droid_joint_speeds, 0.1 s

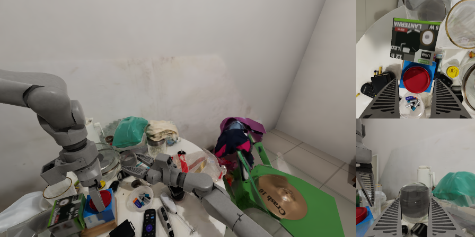R joints -40 -11 -37 -82 15 6 34, 506 243 152, 37 93 0, 93 -37 0, 69. L joints -95 62 159 -129 100 -61 17, 354 312 135, 0 -1 -100, 86 52 -1, 88. Base. Camera 42 23 642, 87 0 -50, 0 -100 -1

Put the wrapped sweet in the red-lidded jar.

[0.00, 0.00, 0.00, 0.00, 0.00, 0.00, 0.00, 0.76, -0.16, -0.01, 0.00, -0.03, 0.00, -0.08, 0.12, 0.27, 0.000, 0.000, 0.00]
